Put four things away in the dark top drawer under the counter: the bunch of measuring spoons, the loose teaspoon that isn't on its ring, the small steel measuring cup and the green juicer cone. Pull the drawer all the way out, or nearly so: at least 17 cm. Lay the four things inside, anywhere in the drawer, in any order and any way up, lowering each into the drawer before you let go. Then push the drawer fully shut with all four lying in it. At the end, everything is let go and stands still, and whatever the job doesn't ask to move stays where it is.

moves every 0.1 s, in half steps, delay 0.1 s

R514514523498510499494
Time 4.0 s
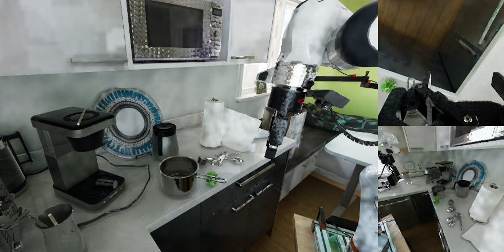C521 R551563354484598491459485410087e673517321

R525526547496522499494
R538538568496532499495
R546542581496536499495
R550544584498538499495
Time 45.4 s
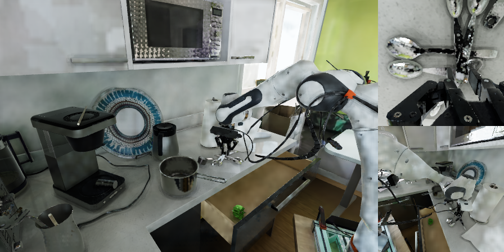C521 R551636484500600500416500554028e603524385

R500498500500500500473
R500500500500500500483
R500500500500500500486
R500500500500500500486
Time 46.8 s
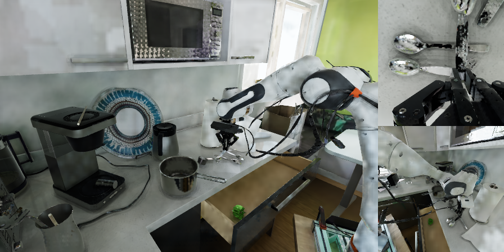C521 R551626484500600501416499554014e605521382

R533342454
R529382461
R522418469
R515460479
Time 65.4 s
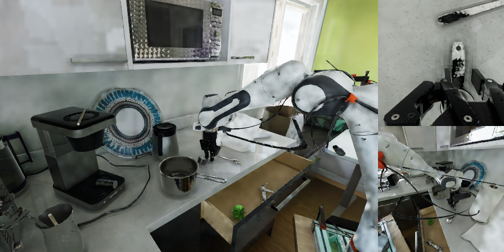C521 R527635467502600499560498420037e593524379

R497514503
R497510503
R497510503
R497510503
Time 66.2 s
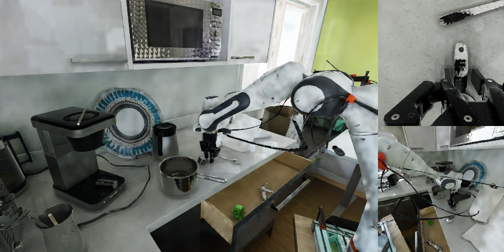C521 R526637467501600500561500421037e593525379

hold
hold
hold
R498498499499500502463
R498498499499500502463
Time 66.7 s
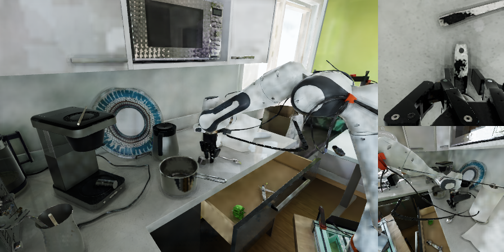C521 R526637467501600500561500421035e593525379

R498498499499500502466
R499498498499500502476
R499498498499500502481
R499498498499500502481
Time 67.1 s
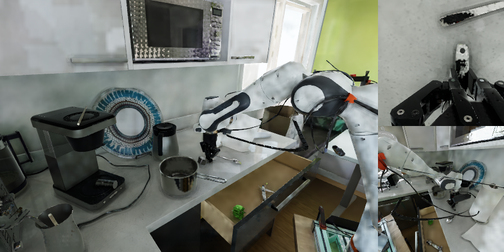C521 R526637467501600501561500421019e593525379

R499498498498500499481
hold
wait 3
R512456489
R525414480
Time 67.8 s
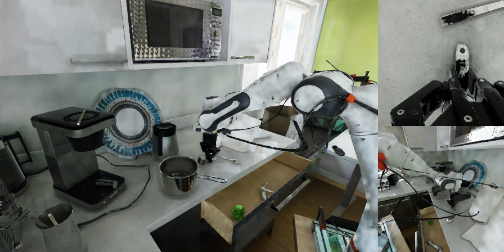C521 R526637467500600500561500421019e594524379

R536406471
R548412466
R542446471
R534476477
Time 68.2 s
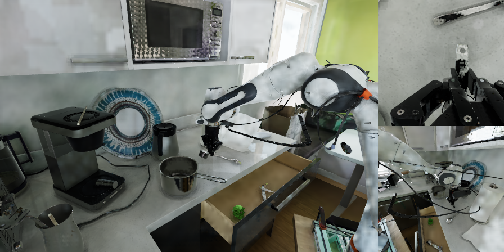C521 R529625465499600500561500421019e598520375

R525496487
R519504493
R515504498
R513502500
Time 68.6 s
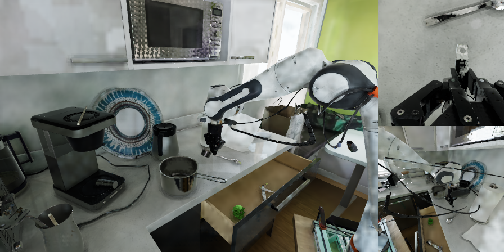C521 R531623462499600499561500421019e600517373

R510500501
R510498503
R508496502
R504496501
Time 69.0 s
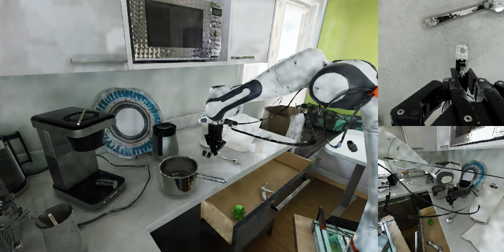C521 R532624462500600499561499421019e600517373

R502498501
hold
hold
hold
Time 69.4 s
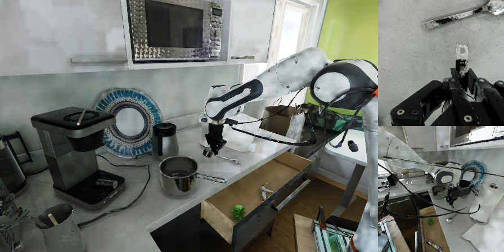C521 R533623462500600500561499421019e600517372

hold
hold
hold
hold
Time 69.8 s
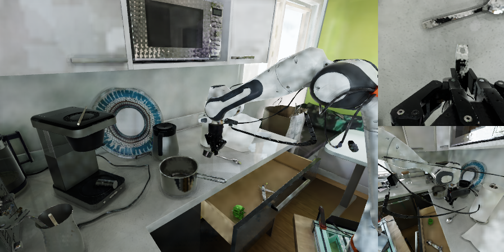C521 R533623462501600500562499421019e601517372

R524500484502514501490
R548500466502526501490
R563500452502532501490
R574496443501536502490
R577494438503540503490
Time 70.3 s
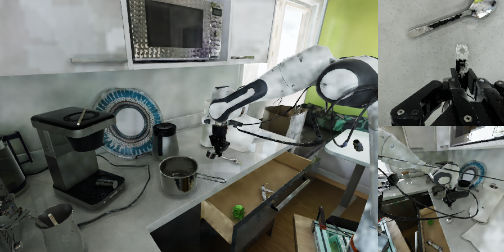C521 R539624459502600499553498415019e604514369

R576494437503540503490
R576494435505540504490
R576494435505540504490
R573496439505540504490
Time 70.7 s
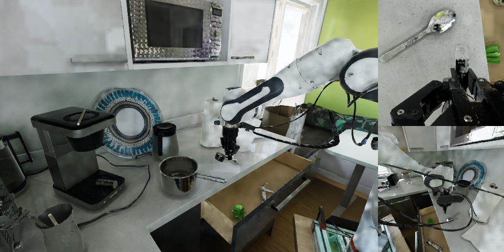C521 R550624450502600498536498407019e611509361

R575496439505540504490
R575494439505542504490
R574494443506540502490
R576498444506542502490
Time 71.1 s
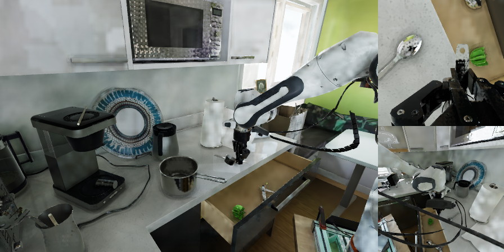C521 R562624441502600498517498402019e620505353

R577504446506546502490
R571526453505542504490
R563546458505536504490
R557560463505530504490
